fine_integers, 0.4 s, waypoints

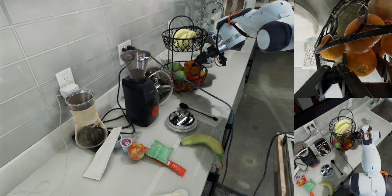R 599 -598 123, 78 23 -58, -26 97 2, 48. Camera 314 540 613, 42 -73 -54, -88 -46 -6
59897,-59803,12306,-2747,21763,1756,4820

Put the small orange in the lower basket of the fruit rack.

60557,-60097,12170,-2567,21802,1475,4828
